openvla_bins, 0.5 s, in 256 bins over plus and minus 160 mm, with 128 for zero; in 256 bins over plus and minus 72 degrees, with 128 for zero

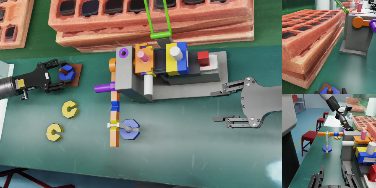R 148 23 526, -85 14 50, -2 -97 24, 39. L -225 -62 822, 95 -27 17, 31 89 -33, 56. Camera 696, -34 -22 -92

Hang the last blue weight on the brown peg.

128 128 128 128 128 128 143 119 127 108 128 128 129 238
